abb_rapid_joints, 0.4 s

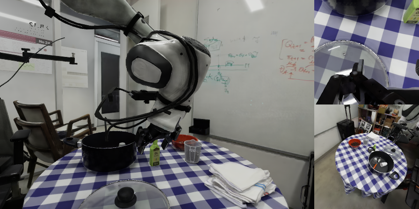R joints -17 32 -5 -103 36 117 47, 590 -120 142, 1 54 -84, 100 -1 0, 75. Camera 360 -541 338, 50 86 -10, 87 -50 3
MoveAbsJ [-17.4,32.2,-5.1,-103.1,36.3,116.7,47.5], vmax, fine, tool0;
g_MoveTo 75.0;

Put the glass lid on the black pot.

MoveAbsJ [-7.3,21.2,-11.0,-125.5,23.0,140.7,54.5], vmax, fine, tool0;
g_MoveTo 74.4;
